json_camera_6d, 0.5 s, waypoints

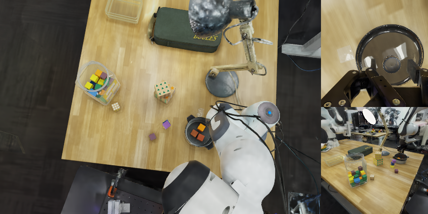R 317 81 1083, -1 20 98, -88 -47 9, 53. Camera 1109, 0 -20 -98
{"arm": {"position": [0.317, 0.081, 1.083], "rotation": [-0.481, 0.859, -0.177, -0.877, -0.473, 0.088], "gripper": 0.053}}

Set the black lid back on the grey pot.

{"arm": {"position": [0.317, 0.083, 1.081], "rotation": [-0.481, 0.859, -0.177, -0.877, -0.472, 0.096], "gripper": 0.013}}
